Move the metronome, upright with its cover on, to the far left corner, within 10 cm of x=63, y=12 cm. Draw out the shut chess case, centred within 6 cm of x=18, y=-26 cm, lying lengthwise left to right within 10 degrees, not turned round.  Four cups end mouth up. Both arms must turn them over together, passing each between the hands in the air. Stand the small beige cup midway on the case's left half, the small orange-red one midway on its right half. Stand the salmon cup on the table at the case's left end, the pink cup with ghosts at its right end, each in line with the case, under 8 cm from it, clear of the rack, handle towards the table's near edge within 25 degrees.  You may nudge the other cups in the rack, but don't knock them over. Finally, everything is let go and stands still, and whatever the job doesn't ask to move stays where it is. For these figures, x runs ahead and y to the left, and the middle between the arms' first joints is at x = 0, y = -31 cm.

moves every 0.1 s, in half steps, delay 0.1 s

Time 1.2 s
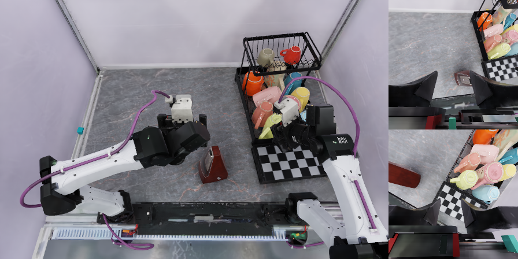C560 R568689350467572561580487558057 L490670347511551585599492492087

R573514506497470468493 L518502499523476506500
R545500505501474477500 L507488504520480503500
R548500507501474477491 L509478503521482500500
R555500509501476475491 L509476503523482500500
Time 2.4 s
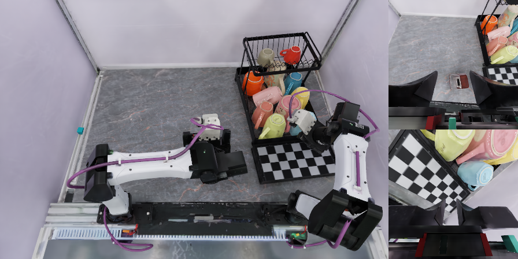C560 R599702350486588545558470576031 L503679343495541591600500506087

R591512517496482464494 L520484504517492501500
R572506516498486471500 L516482504517494501500
R572506516497484470491 L512488505516496504500
R577508515499482467491 L509488503515496502500
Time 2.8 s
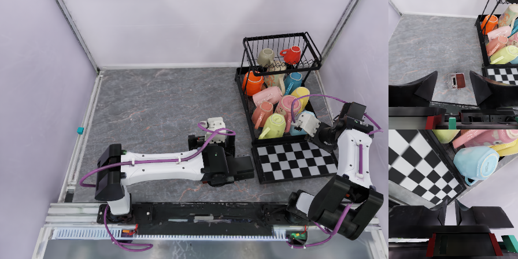C560 R610706351494591542550467580022 L506682342492540591600500509087

R590516515496482464493 L514490504515496502500
R600524512493484462493 L516492504516498504500
R598528513491482461493 L514492504514498504500
R595530512491482461495 L510486505514500504500
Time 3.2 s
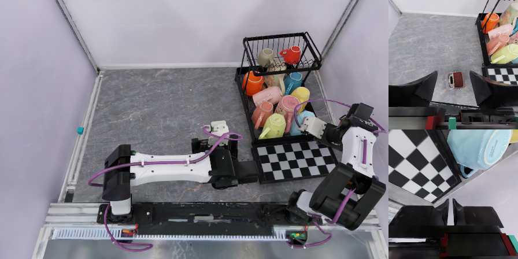C560 R622709353505592539539462584010 L508685341491539592599500510087

R567520509493486471500 L506480507514500504500
R556522504495488476493 L502474508513500502500
R547524503495492483494 L502472508513500502500
R545530497494494487500 L500472508513500502500
